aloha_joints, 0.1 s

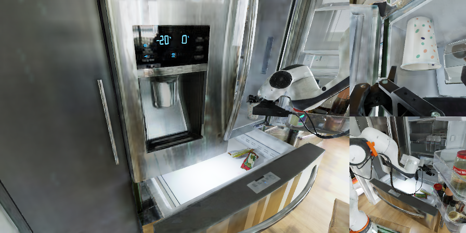R joints -46 13 13 -119 -98 157 113, 575 -409 395, 40 -71 -58, 87 49 -1, 88. Camera 268 547 747, 65 -63 -43, -70 -71 -2
[-0.809, 0.229, 0.227, -2.073, -1.718, 2.734, 1.974, 1.00]

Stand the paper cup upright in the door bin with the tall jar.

[-0.798, 0.269, 0.227, -2.031, -1.772, 2.698, 2.031, 1.00]
